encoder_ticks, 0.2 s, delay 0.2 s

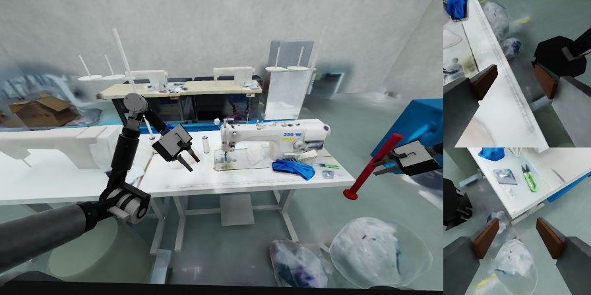R joints 153 -39 -92 -48 65 116 -78, 633 -699 88, 27 51 -82, 88 -47 0, 50. L joints -141 -104 109 -90 -57 123 47, 582 132 166, -22 -58 -79, -93 35 0, 51. Torso joints 458. Base. Head 0 37. Camera 126 -3 604, 79 3 -61, 2 -100 -2
3791,1602,1003,1501,2783,3369,1157,50,443,867,3291,1025,1397,3450,2583,51,458,0,0,2048,2048,2470

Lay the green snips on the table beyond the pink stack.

3791,1602,1003,1501,2783,3369,1157,50,443,866,3291,1025,1397,3450,2583,50,458,20,6,2046,2048,2470
